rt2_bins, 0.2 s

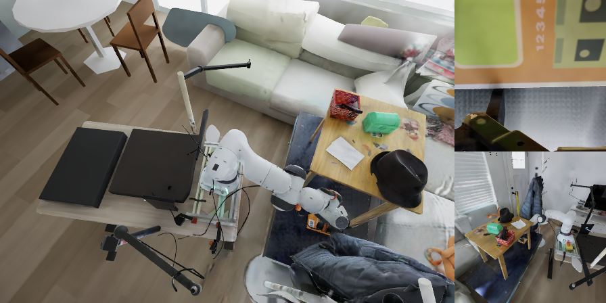R 667 -1 2, 7 41 -91, -98 18 0, 87. Camera 68 -441 1499, -7 47 -88, 99 15 0

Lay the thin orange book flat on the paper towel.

0 129 125 128 128 128 123 0
